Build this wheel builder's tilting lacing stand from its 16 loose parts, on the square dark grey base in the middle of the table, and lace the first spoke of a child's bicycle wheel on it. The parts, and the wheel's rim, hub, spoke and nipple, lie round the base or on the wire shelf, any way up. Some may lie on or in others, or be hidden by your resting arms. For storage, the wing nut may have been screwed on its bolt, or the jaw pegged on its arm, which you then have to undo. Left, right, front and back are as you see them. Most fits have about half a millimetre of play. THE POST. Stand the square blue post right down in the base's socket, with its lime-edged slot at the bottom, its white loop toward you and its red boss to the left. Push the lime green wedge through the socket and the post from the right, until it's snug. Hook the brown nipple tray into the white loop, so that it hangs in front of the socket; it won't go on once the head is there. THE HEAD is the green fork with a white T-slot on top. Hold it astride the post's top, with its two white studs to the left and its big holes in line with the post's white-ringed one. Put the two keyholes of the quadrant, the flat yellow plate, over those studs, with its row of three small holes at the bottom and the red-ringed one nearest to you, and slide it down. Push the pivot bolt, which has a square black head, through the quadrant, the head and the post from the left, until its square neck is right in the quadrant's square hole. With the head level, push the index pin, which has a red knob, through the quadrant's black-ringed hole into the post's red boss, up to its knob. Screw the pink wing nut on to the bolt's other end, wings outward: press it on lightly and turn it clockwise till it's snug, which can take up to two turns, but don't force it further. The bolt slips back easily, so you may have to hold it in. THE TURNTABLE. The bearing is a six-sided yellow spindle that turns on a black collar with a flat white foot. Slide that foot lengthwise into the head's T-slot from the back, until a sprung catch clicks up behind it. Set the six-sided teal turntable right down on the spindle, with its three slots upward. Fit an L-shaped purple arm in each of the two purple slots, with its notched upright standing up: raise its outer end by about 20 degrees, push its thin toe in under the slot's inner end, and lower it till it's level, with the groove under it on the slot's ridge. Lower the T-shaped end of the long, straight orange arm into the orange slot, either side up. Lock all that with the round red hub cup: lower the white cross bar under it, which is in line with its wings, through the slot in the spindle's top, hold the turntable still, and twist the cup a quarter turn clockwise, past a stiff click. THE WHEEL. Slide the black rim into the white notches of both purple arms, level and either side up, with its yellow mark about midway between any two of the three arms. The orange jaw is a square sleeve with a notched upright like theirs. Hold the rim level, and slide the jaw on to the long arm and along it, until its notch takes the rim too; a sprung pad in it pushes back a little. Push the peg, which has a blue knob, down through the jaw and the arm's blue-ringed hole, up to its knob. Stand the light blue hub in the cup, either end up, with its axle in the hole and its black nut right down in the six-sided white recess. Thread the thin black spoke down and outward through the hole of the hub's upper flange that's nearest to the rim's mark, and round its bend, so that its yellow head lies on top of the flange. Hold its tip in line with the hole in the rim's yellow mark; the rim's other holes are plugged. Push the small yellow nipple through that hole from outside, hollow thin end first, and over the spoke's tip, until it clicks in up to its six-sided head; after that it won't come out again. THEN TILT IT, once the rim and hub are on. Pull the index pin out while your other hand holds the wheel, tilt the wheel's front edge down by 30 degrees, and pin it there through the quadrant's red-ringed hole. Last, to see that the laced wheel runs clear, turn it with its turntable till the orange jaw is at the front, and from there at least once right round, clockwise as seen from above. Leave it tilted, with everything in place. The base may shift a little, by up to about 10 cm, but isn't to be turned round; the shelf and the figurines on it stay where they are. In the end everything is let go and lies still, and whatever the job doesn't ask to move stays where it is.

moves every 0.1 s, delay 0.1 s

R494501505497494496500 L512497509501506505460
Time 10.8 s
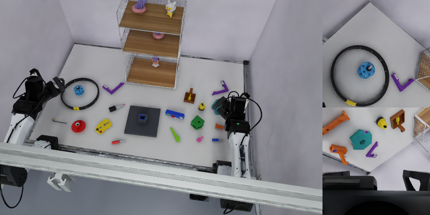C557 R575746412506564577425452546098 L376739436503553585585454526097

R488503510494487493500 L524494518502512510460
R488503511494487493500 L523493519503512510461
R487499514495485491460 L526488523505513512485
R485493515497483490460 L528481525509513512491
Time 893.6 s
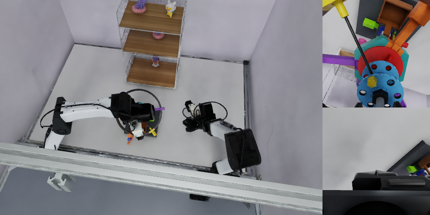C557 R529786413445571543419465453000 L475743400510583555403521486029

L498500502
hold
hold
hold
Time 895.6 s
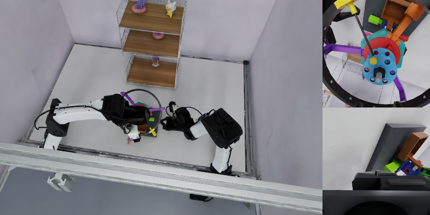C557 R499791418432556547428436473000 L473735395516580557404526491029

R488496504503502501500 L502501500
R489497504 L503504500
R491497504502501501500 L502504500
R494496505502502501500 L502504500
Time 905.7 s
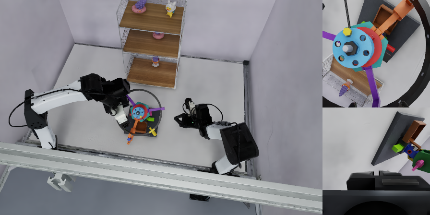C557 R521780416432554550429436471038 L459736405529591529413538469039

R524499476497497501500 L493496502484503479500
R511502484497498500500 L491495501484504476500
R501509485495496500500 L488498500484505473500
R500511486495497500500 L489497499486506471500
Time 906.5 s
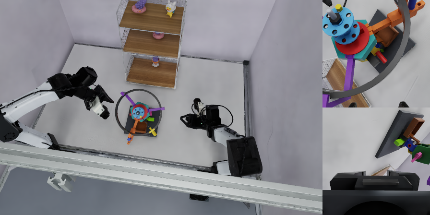C557 R528777414432552552428436471039 L441741408563578509433559454039

R500509488496497500500 L492503486499513465500
R500505492497498500500 L493501485501514466500
R500501496 L499497486503513471500
L501497487503512477500
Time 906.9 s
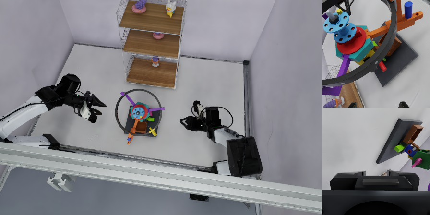C557 R528779411432554548429436472039 L435745405579561505447572455039

L503498489503511481500
L500502491502509485500
L499504491502507488500
L499502492502506489500
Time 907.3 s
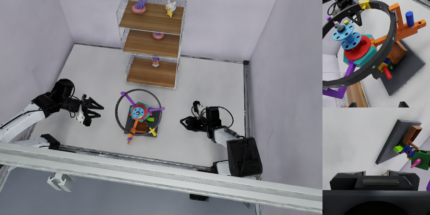C557 R528779411431554548429435471039 L434746403587549503456580459039

L499503492502506491500
L498504493501505491500
L498505494501505492500
L498506494500505493500
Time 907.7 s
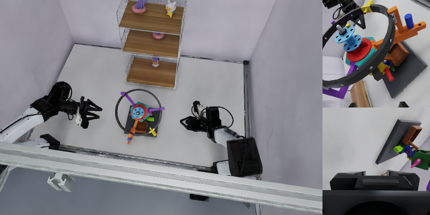C557 R528779411431554548429435471039 L432748402590544502460583461039

L500503494500505494500
L501501495500505495500
L502501495500505496500
L502502496500504496500
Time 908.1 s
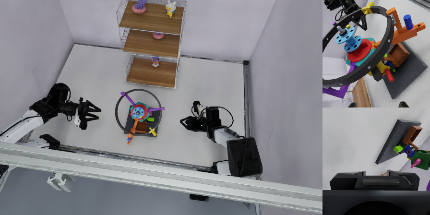C557 R528779411431554548429435471039 L431748401591541502462584462039

L502502496499504496500
L502502496499504497500
L502502497499503497500
L501500498500502498500
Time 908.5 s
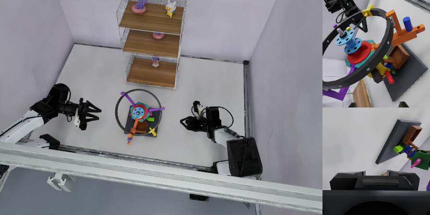C557 R528779411431554548429435471039 L432748401592540500463585463039

hold
hold
hold
hold
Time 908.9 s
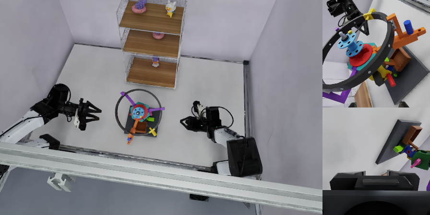C557 R528779411431554548429435471039 L432748400593538499464586463039

hold
hold
hold
hold
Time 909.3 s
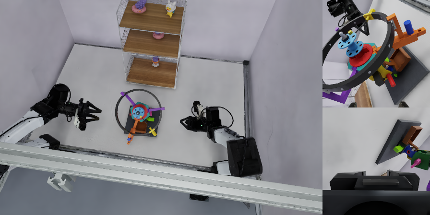C557 R528779411431554548429435471039 L432748400593538499464586463039

hold
hold
hold
hold
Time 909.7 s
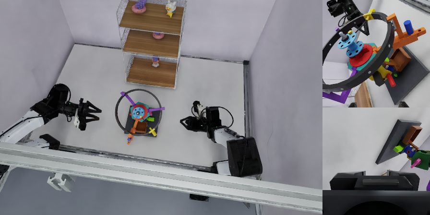C557 R528779411431554548429435471039 L432748400593538499464586463039

hold
hold
hold
hold
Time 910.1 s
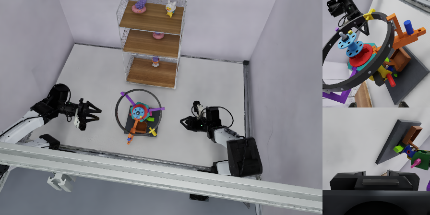C557 R528779411431554548429435471039 L432748400593538499464586463039

done
